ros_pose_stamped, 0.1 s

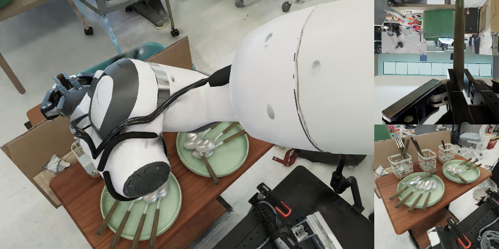R 722 178 340, 96 -3 -30, 2 100 -3, 15. Camera 236 252 822, 42 -35 -84, -64 -77 0
pose: {position: {x: 0.7218, y: 0.1775, z: 0.3396}, orientation: {x: 0.001, y: 0.805, z: -0.018, w: 0.593}}
gripper: {position: 0.0150}

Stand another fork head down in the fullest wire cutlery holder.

pose: {position: {x: 0.7406, y: 0.1948, z: 0.3178}, orientation: {x: -0.013, y: 0.807, z: 0.008, w: 0.590}}
gripper: {position: 0.0000}
